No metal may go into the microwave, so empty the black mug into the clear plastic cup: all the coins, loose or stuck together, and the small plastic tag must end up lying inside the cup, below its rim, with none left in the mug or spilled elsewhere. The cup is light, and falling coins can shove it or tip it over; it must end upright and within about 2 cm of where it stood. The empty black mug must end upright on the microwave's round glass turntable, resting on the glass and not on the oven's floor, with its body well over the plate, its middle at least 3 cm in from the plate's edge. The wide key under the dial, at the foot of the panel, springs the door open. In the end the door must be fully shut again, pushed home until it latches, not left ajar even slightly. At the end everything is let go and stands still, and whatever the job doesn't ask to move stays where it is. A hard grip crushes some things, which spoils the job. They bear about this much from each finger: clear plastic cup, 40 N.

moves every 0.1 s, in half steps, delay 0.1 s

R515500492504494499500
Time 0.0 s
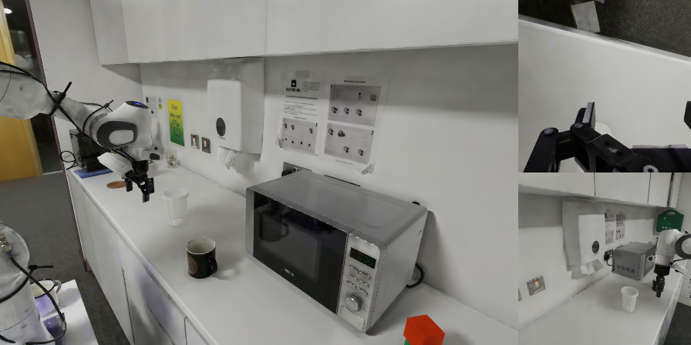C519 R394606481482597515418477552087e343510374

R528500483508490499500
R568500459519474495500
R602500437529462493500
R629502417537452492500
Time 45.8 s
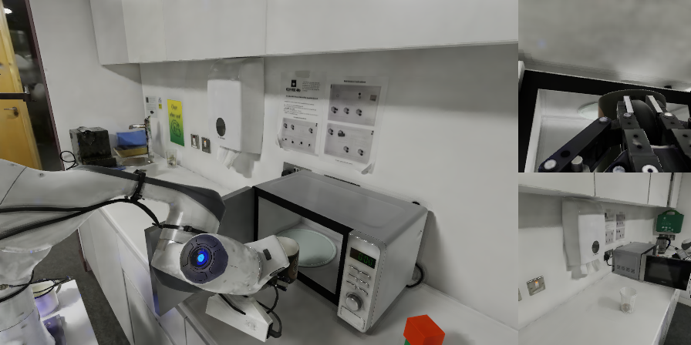C519 R514619395535566567411500546018e383535333

R496498503
hold
hold
hold
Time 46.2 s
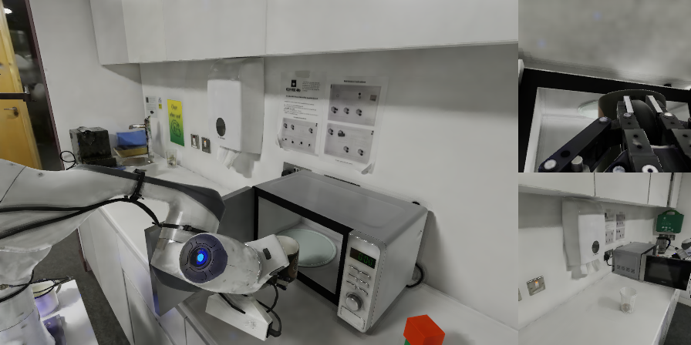C519 R514619396535565567411500546018e383535333

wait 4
R507500509
R513500516
R529498542
R545498566498502500490
R562496585
R573498594500506502490
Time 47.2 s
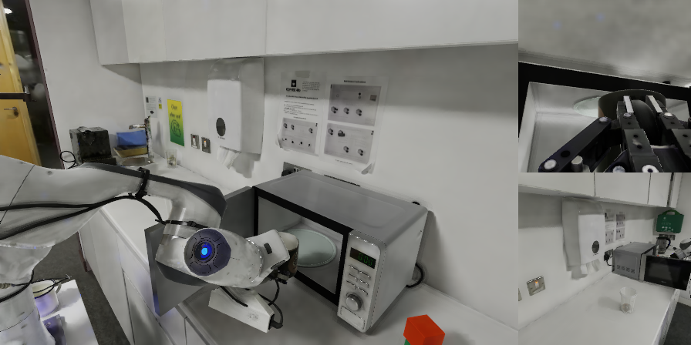C519 R516618403535565568411501545018e387535335

R581500592500508502490
R583500590501508504490
R585502588498506502490
R587504588498506502490
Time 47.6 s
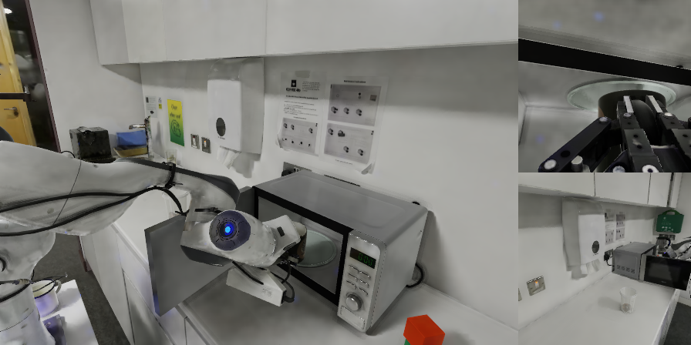C519 R524618418535565568411500546018e397537342

R584506582498506502490
R581510578498506500490
R567518554498506500490
R556526534498506500490
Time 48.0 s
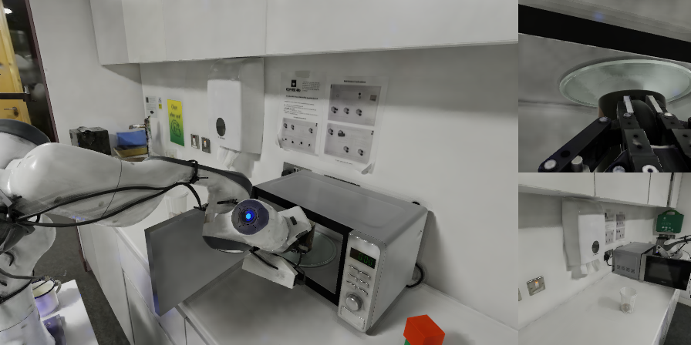C519 R532619431536565568412499547018e405540349

R542530512
R536530500
R530524497
R528516500496502499490
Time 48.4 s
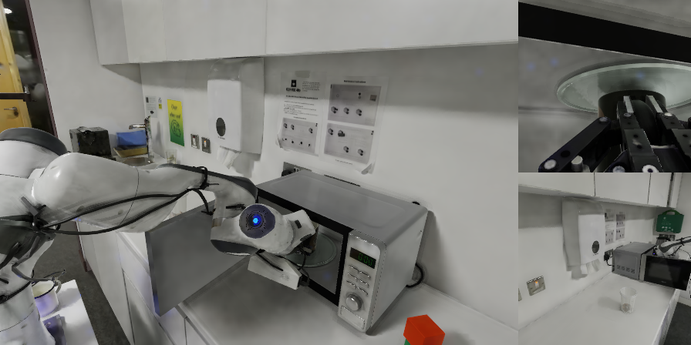C519 R534624433536564568413498548018e409544350

R527508502494502499490
R525504502493502497490
R521504503494502499490
R520504501494502499490
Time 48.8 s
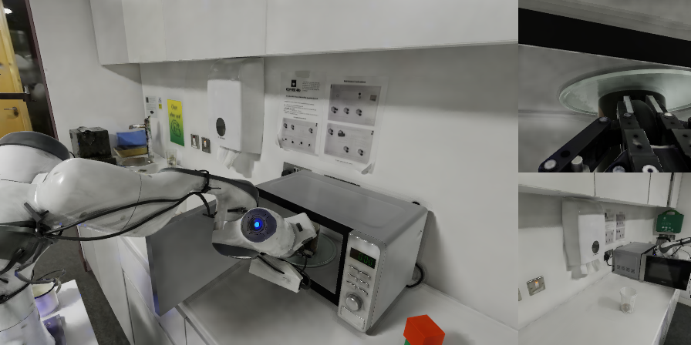C519 R535624433536564568413498548018e410545350

R520504501494502499490
R520504501494502499490
R518504501
R512504500
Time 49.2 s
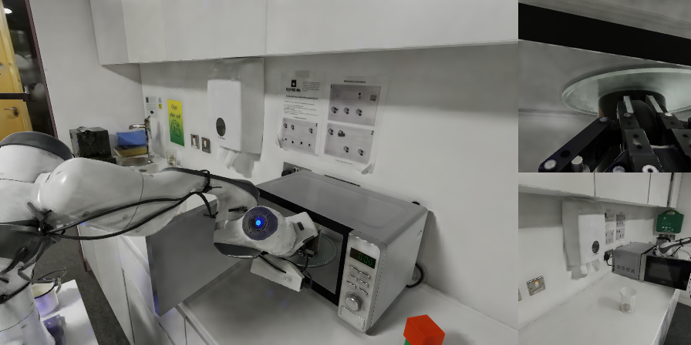C519 R537624433537565567413499549018e411545351

R506502499
R502502498
R497504496
R497504496
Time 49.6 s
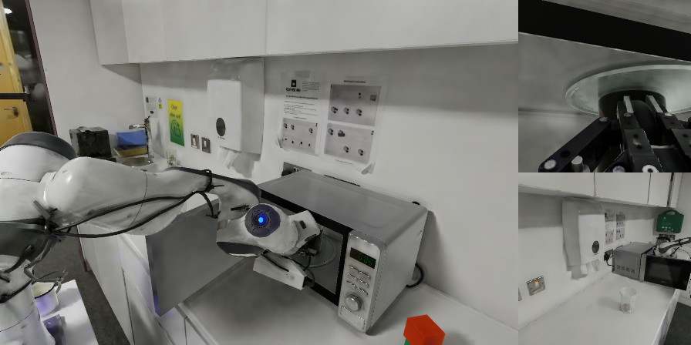C519 R538624433537565566413500549018e412545352

R497504496
R497504496
R497504496
R497502496
R497502496
R497502496
R497502496500500500530
R497502496500500500530
R497502496500500500530
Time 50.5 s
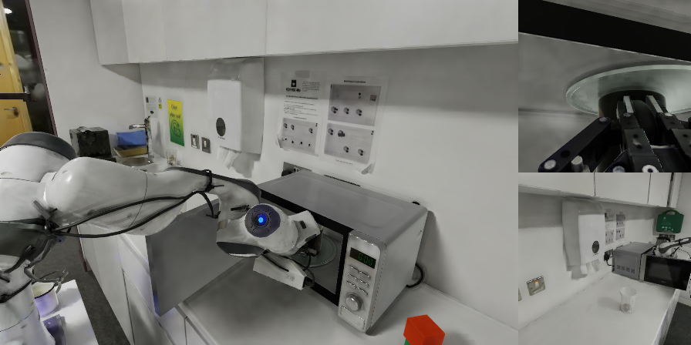C519 R538625433537566566413500550028e412545352

R496500501500498500520
R495496507500498500510
R495494507
R495494507
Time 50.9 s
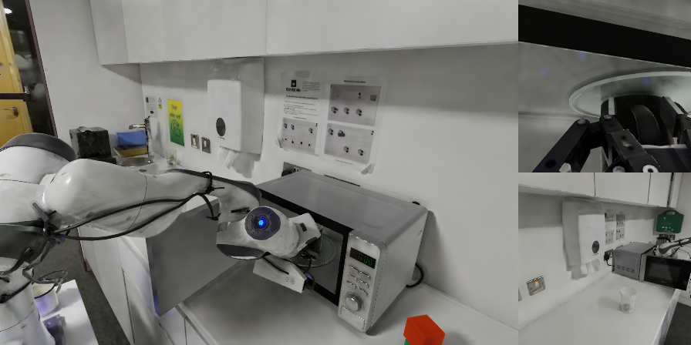C519 R538625432537566566413499550048e412546351

R495494507
R495496507
R497498505
R496500503
R496502501
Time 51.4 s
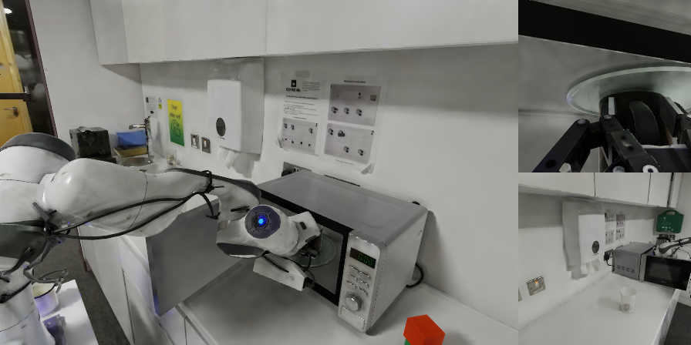C519 R538625433537565566413499549048e411545351

hold
R493494491
R489486483
R478464463
R465446443
R452426425
R442416414498502498500
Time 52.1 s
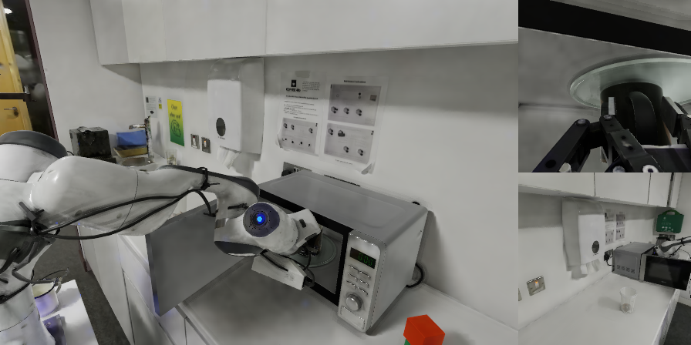C519 R536618428537564567413499549048e406542348

R432400416498508498500
R423390421500512498500
R416380428500518500500
R414378431500520500500
